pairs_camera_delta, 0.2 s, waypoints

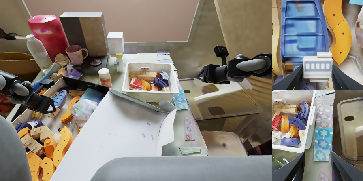R 296 -60 598, -25 3 97, 96 10 25, 40. L -406 87 631, 9 47 88, 96 20 -20, 41. Base. Camera 608, 1 -70 -71

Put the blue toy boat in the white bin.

R: position x=+0 y=+0 z=+0 rotation rx=-0.1 ry=+0.0 rz=-0.1 grip=+1 | L: position x=+0 y=-23 z=-22 rotation rx=+0.0 ry=-0.3 rz=-0.1 grip=-6 | base forward=+0 left=+0 turn_left=+0.0
